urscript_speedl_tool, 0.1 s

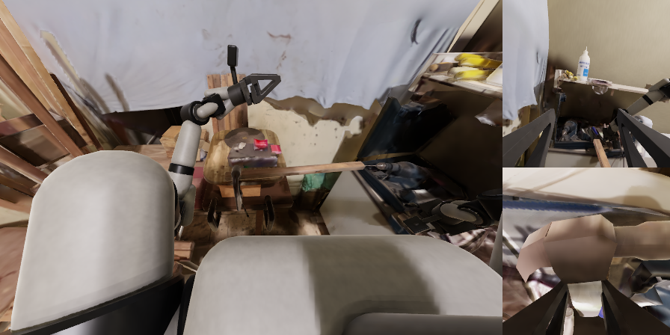R 641 506 214, 35 93 7, -19 0 98, 34. L 66 102 454, 94 -35 1, -5 -16 -99, 69. Base. Camera 585, 0 71 71, 100 0 0

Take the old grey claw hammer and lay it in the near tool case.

speedl(in_tool([0.015, 0.005, 0.032, 0.00, 0.00, 0.00]), a=5) # right
rq_move(255) # right
speedl(in_tool([0.000, 0.000, 0.000, 0.00, 0.00, 0.00]), a=5) # left
rq_move(55) # left
set_base([0.000, 0.000, 0.00])
